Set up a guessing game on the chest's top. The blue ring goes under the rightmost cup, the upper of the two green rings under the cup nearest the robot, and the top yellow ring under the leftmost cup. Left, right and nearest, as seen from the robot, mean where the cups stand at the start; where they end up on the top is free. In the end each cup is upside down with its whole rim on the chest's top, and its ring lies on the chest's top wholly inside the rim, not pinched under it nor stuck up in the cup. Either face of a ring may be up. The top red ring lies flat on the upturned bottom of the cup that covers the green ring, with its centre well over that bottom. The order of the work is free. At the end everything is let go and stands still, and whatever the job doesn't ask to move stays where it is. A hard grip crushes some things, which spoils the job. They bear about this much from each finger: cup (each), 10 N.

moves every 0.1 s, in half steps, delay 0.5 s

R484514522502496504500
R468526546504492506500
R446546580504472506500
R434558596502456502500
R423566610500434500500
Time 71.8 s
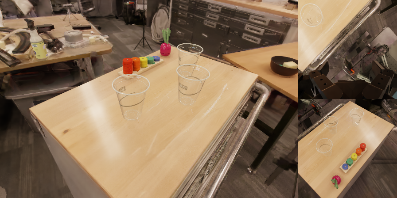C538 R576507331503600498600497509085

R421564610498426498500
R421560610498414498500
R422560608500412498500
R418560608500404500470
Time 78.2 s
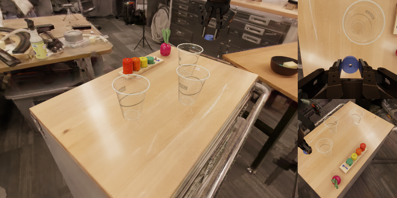C538 R562553414500600499422500563034

R496566444
R492546476
R496536488
R496516502
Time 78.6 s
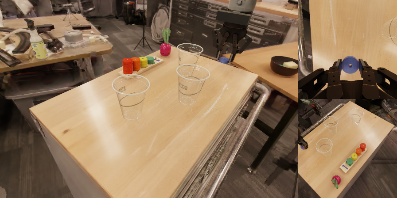C538 R574569398500600499419500559034

R498506500
R498498500500498500521
R498496500500498500521
R498496500500498500521
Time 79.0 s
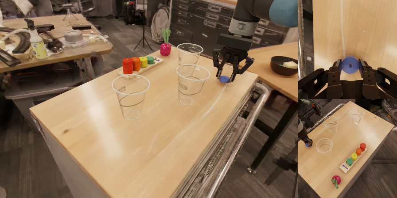C538 R574581389500600500418500557034

R498496502500500500515
R498496502
R498496502
hold
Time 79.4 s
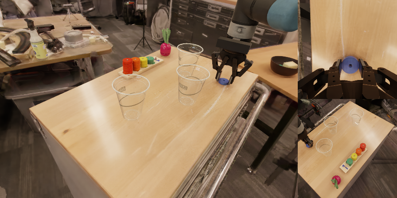C538 R574583389500600500418500557037

hold
R498470500
R498440502
R488394506
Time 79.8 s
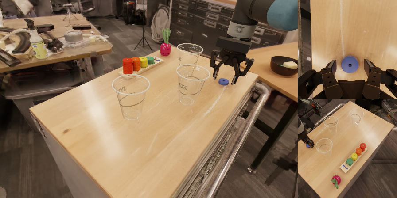C538 R574583389500600500418500557055

R478372512
R446368524502502500500
R424380536502504500500
R392414550500506500500
R380442555500506500500
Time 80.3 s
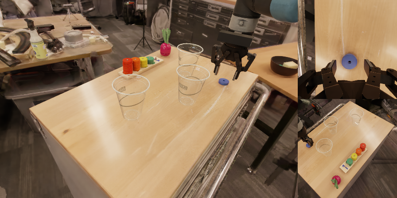C538 R574576389500600499418501557055

R366474561500506500500
R366486561500506500500
R366498565498508500500
R368506567498510500500
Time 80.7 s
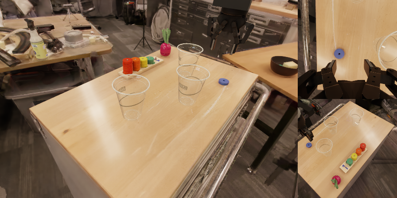C538 R563554394500600500418500558055

R370530565500510500500
R374552561500510500500
R388582549500510500500
R398598544498510500500
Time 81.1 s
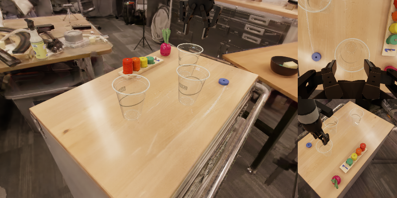C538 R540547405500600500421500561055

R436592526498508500500
R464574514
R492542502
R496524500
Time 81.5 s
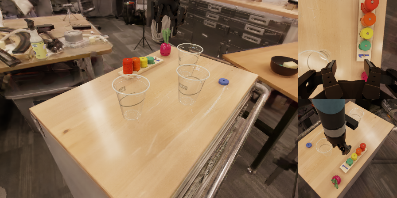C538 R516552417500600501424499565055

R502508498
R502508498
R500506500
hold
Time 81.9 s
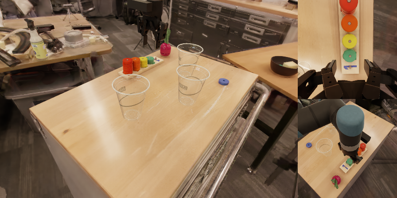C538 R505566422499600500427499569055

hold
hold
hold
R504506498
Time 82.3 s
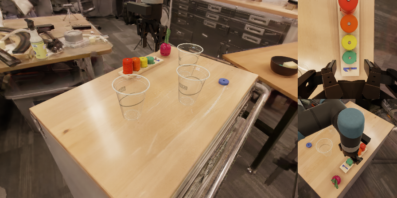C538 R505568421500600500427500569055

R508512496
R506510500
R502502508
R496516508
R496540502
R498548500
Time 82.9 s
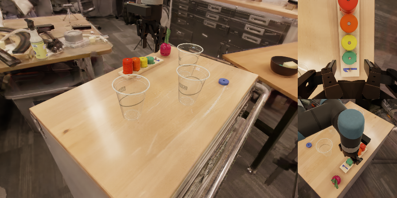C538 R505569421500600500427500569055

R500540500
R502522500500500500460
R502510498500500498460
R502502500500500498460
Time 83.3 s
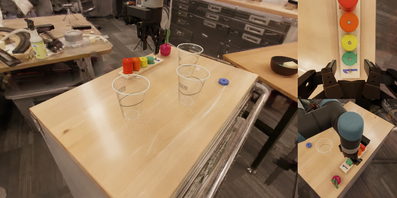C538 R505572422500600500427500569055

R500500500500500500462
R500502500500500500467
R500502500500500500467
R502500500500500500467
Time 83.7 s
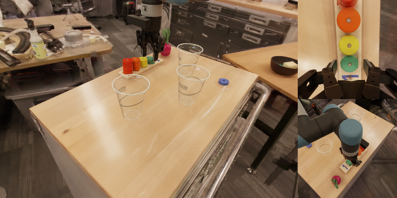C538 R505578422500600500427500569046

hold
hold
hold
hold
